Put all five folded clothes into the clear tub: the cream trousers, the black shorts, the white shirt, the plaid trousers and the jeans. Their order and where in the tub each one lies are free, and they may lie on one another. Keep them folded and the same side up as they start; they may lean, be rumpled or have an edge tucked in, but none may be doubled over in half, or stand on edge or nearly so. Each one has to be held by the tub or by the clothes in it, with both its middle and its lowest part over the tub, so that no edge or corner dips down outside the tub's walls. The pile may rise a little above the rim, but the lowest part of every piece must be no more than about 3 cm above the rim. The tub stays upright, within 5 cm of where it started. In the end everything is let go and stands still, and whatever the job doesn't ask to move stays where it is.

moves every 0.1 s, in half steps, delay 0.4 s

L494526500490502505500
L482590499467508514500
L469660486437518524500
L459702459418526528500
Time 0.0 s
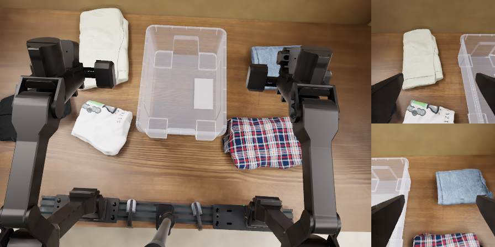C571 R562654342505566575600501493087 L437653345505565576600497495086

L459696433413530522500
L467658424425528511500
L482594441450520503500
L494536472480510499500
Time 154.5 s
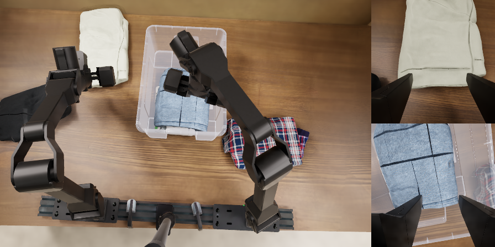C571 R515685334503599512594502465044 L422705364499580560599495509064

R620526440505566490500
R589522446503550492500
R550514465504530496500
R519506485502512498500
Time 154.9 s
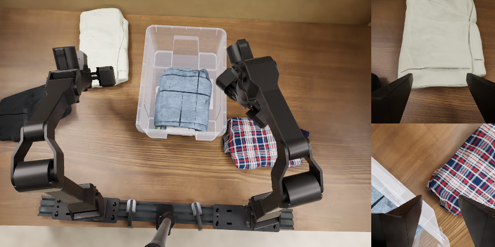C571 R553689326518598509555497416044 L422705364499580560599495509064

R504500498
hold
hold
hold
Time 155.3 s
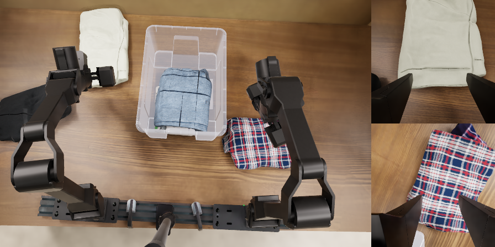C571 R565692319524597506533497406044 L422705364499580560599495509064

R524516500500514498500
R576552497502546494500
R619580482503570490500
R605570475503562492500
R549534485502530496500
R510508497502506498500
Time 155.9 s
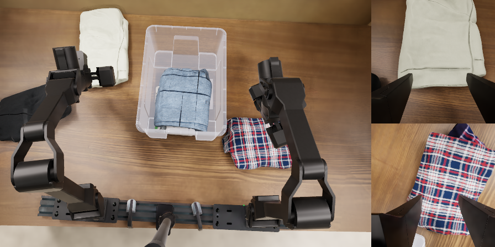C571 R568694318526597504526497403044 L422705364499580560599495509064

hold
hold
hold
hold
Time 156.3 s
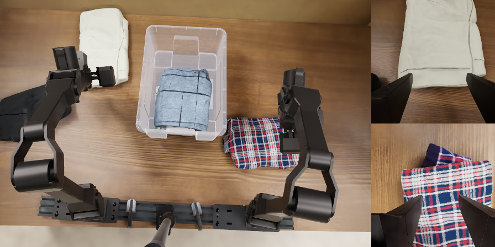C571 R584705315531595497494499400044 L422705364499580560599495509064

L499510508498500500494
L497516518498500502494
L496518524498500502490
L496518524500500502495
L495520522
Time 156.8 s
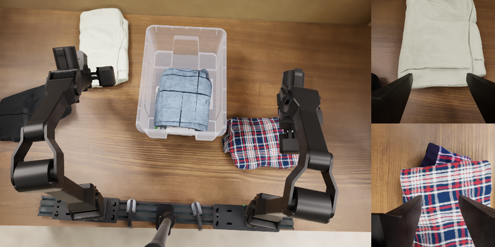C571 R584705315531595497494499400044 L422705364499580560599495509062

L495518522498500502500
L495518522
L495514520
L497518512
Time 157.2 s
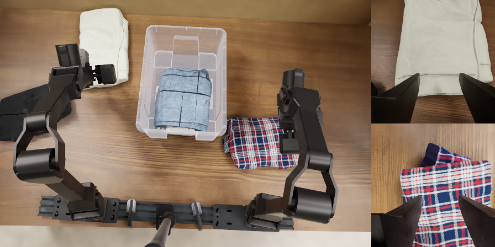C571 R584705315531595497493499400044 L421710369498580559600495509052

L499518508
L500520504
L500520502
L500518502
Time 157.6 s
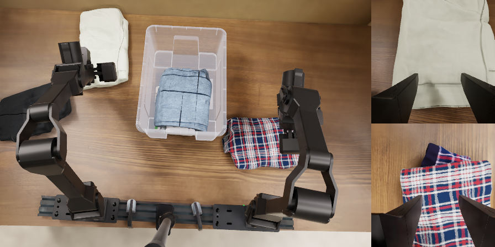C571 R584705315531595497493499400044 L420713372498581558600496509051

L498514504
L500512504
L500512502
L498508500
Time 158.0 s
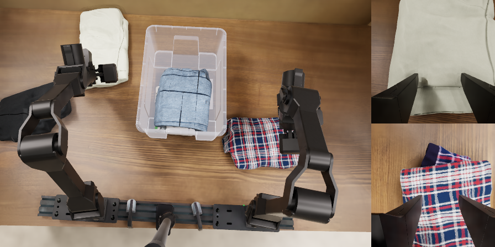C571 R584705315531595497493499400044 L420717373498581558600496509051

L500508502
L500510500
L500510500
L500512498
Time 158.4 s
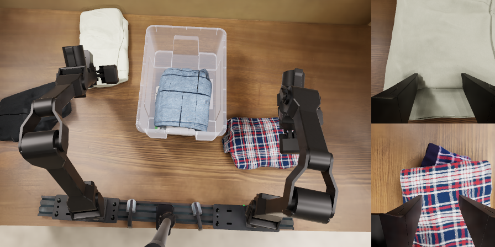C571 R584705315531595497494499400044 L420720373498581559600496509051

L500514498
L502514498
L500514496
L500514496
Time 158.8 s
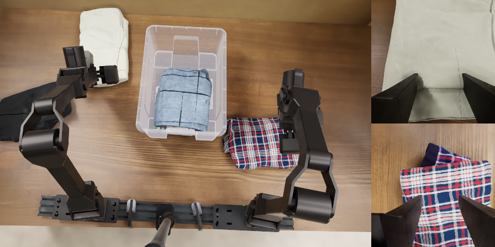C571 R584705315531595497494499400044 L420720374498580559600496509051

L500512498
L500512494496498500494
L502510496496500500494
L502508496498500500492
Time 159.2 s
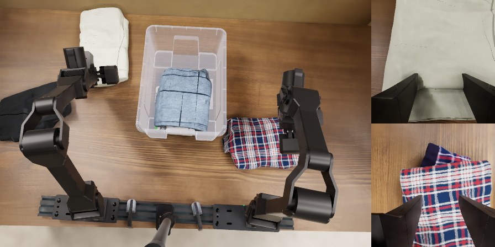C571 R584705315531595497494499400044 L420721374498580560600496509051

L500508496
L500506496
hold
hold
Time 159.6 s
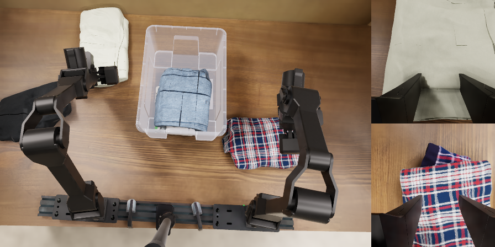C571 R584705315531595497494499400044 L420722374497580560600497509042

hold
L502502500
L500508500
L500510500
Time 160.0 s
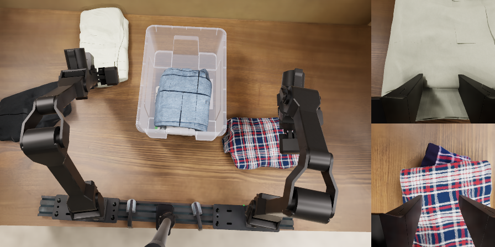C571 R584705315531595497494499400044 L420723374497580559600497509038

L500508500
L500504500
hold
hold
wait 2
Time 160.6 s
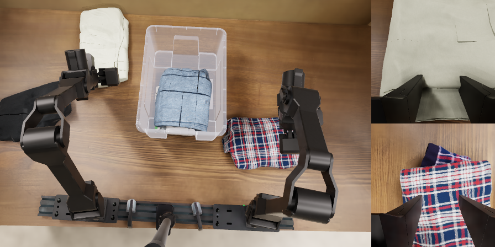C571 R584705315531595497494499400044 L420724374497580559600497509038

hold
L500504500
L500508500
L500510500
L500510500
L500512498
L500514498
L500514496
L502512496
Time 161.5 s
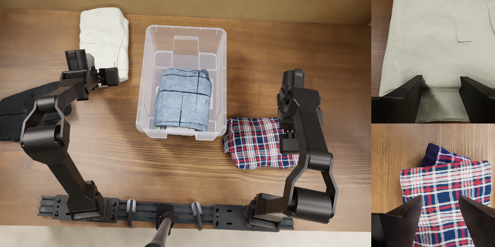C571 R584705315531595497494499400044 L420724374497580560600497509038

L502510496
L502510496
L500510496
L502510496
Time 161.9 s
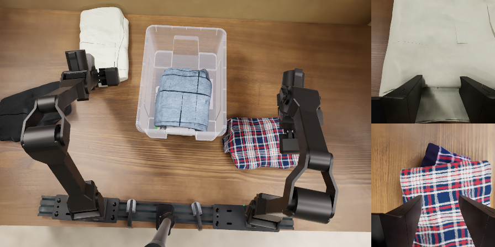C571 R584705315531595497494499400044 L420724375497579561600497509038

L502508496
L500512496
L502510496
L502510496
L502510496
L500512496
L500508496
L502510496
L502510496496500500494
L502510496496500500494
L502510496498500500487
L502510496498500500487
L500512494496500500487
L504512494496500498487
L502508496498500498494
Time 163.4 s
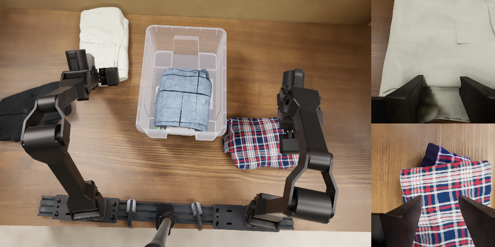C571 R584705315531595497494499400044 L420724375496579561600498509035

L502510496498500500494
L502498498498500500494
L502488496496500498504
L502478500
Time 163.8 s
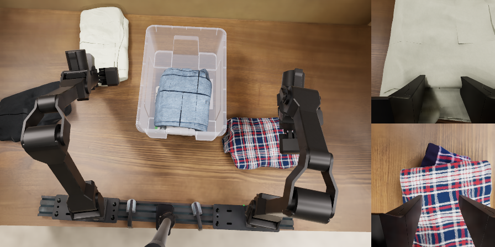C571 R584705315531595497494499400044 L419724375496579561600498509032

L502472502
L500478502
L501470508
L499464510
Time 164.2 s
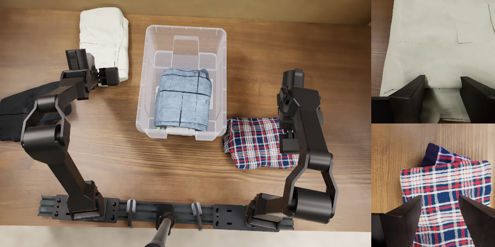C571 R584705315531595497494499400044 L420724374496581559600498509032

L499458512
L499458512
L501458512
L499460512
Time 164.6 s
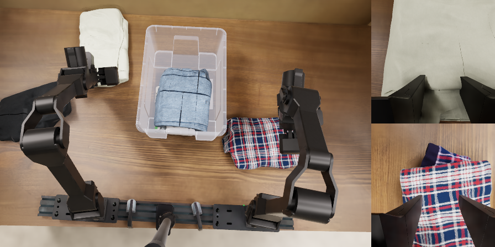C571 R584705315531595497494499400044 L420722373497583556600497509032

L499472510
L501484508
L500490506
L500488506
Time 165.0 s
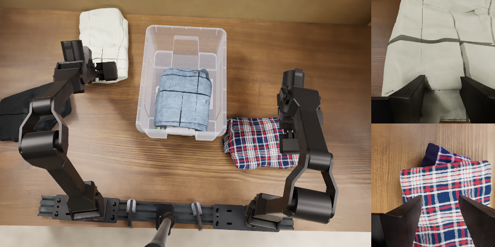C571 R584705315531595497494499400044 L420716374497583556600497509032

L498488506
L498490506
L500494502
L500496502
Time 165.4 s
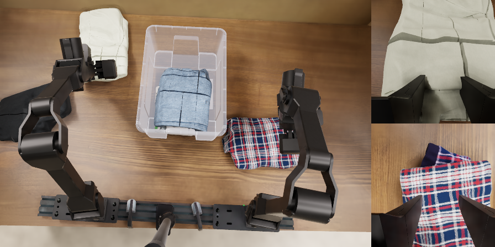C571 R584705315531595497494499400044 L420714375497583556600497509032

hold
hold
hold
L498488504
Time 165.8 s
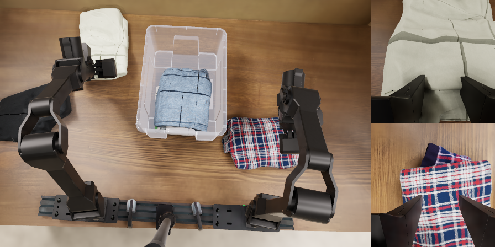C571 R584705315531595497494499400044 L420713375497582557600497509032

L501476508
L499470510
L499472510
L499472510498500500500
L499472510
L499472510498502500500
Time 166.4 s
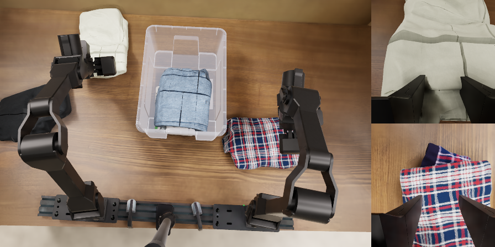C571 R584705315531595497494499400044 L420709377497582558600497509032

L500480506
L498476506
L501474508
L501472510498500500500
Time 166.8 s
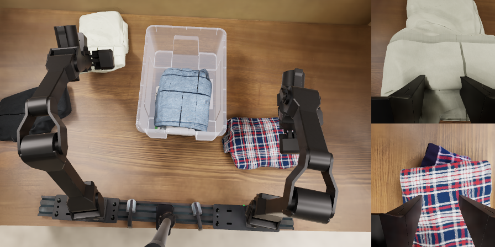C571 R584705315531595497494499400044 L420704379497582557600497509032

L499472510
L499472510
L501472510498502500500
L501474510
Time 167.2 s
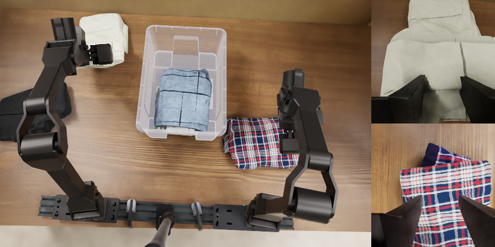C571 R584705315531595497494499400044 L419699380497582556600497509032

L500478506
L498476506
L500474504
L500472504
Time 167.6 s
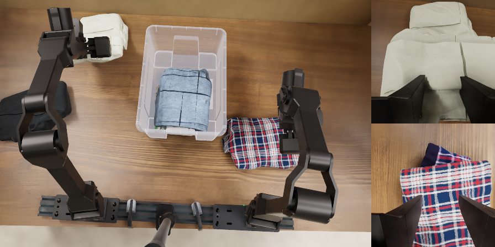C571 R584705315531595497494499400044 L419694382497583555600497509032

L500470504
L498470504
L500472504
L500472504
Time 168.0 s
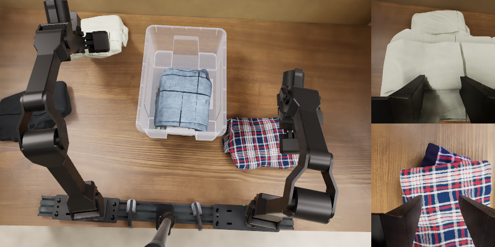C571 R584705315531595497494499400044 L419688384497583555600497509032

L500476502
L502476500502502500500
L500474498
L500470496502502502500
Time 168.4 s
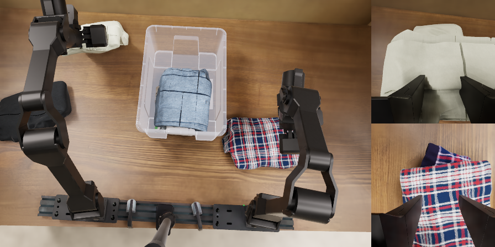C571 R584705315531595497494499400044 L419682384497583555600497509033

L502466494504502502500
L502468496
L502470496504502500500
L502468496
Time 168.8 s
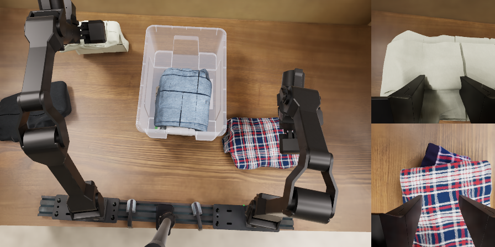C571 R584705315531595497494499400044 L419678384498583555600497508033

L500476496
L502472496504502502500
L502472494
L501468492504502500500
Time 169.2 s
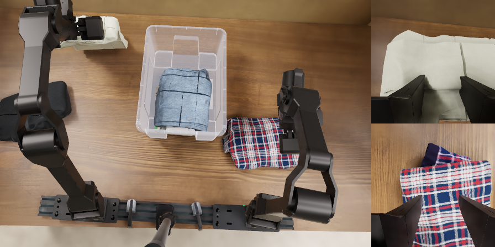C571 R584705315531595497494499400044 L420671383498582558600498506033

L501470492504502500500
L501470492506502500500
L501468492506502502500
L501468492
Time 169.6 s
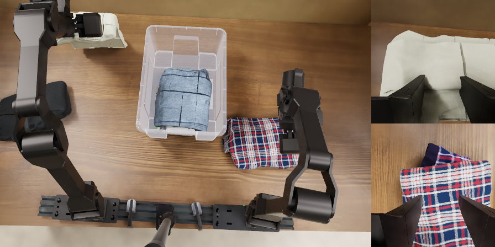C571 R584705315531595497494499400044 L420667382498581559600498506033

L502474494504502502500
L502474494
L502474494504502500500
L503468492506502500500
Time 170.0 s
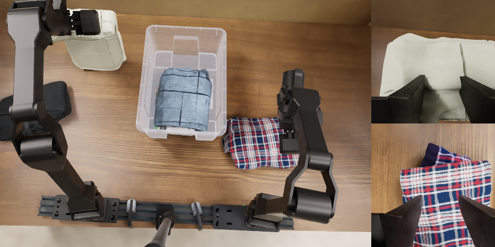C571 R584705315531595497494499400044 L420661381499579561600498504032

L503470492506502500500
L501468492506502502500
L501470492506502502500
L503470490506502500500
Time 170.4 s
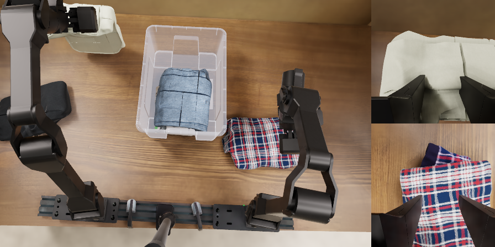C571 R584705315531595497494499400044 L420655380500577564600498503032

L501476492
L503474492506502500500
L503472492506502502500
L505470490506502502500
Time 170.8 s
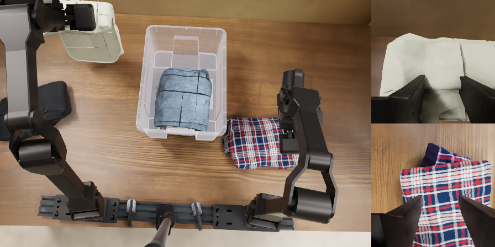C571 R584705315531595497494499400044 L421649378500575567600498502032

L505468490508502501500
L505470490508502499500
L505470490506500500500
L505472492506500502500
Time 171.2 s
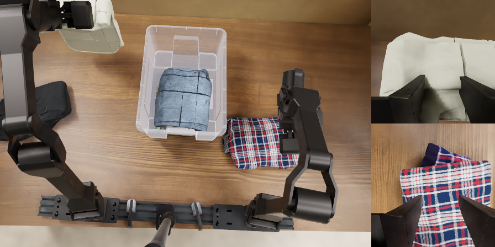C571 R584705315531595497494499400044 L421644376500572569600499501032

L503474492
L503474490506502500500
L503470490508502499500
L503472490508502499500
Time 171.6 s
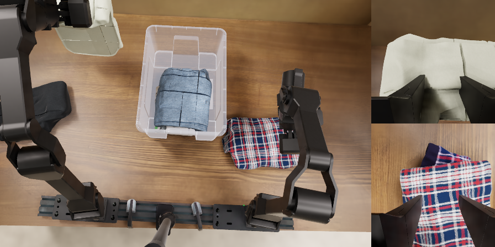C571 R584705315531595497494499400044 L422639375501570572600498500032

L503468490508502501500
L503470490506502502500
L505468490508500499500
L505468490508500499500
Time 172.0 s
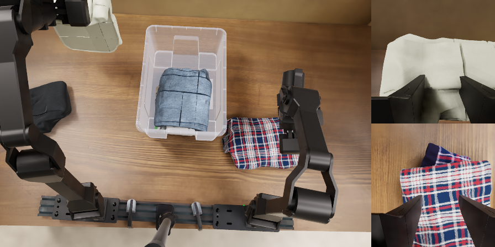C571 R584705315531595497494499400044 L423634373501567575600499499032

L505474492506502500500
L503476492506502500500
L505474490506502500500
L505470490508500501500
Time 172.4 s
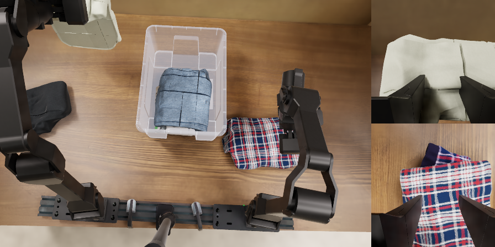C571 R584705315531595497494499400044 L424628371502563578600499498032

L505468490508500501500
L505470490506502500500
L505468490508502499500
L505470490508502499500
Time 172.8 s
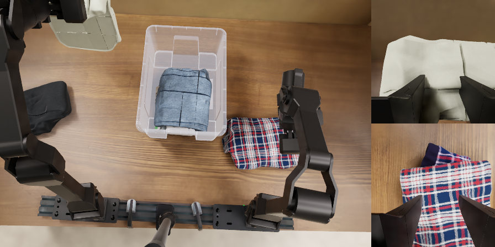C571 R584705315531595497494499400044 L425623369503560580600499497032

L503478492
L502484494
L502494498
hold
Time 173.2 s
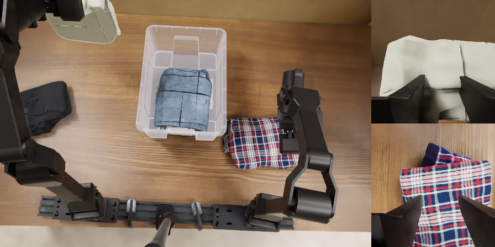C571 R584705315531595497494499400044 L426617367503556583600499497032

hold
hold
hold
hold
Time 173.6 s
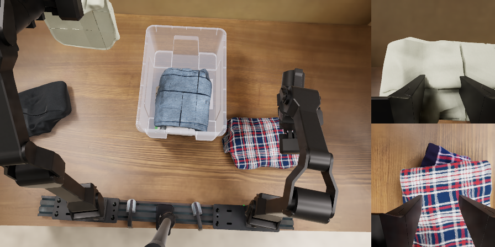C571 R584705315531595497494499400044 L426615366504554584600499496032

hold
hold
hold
hold
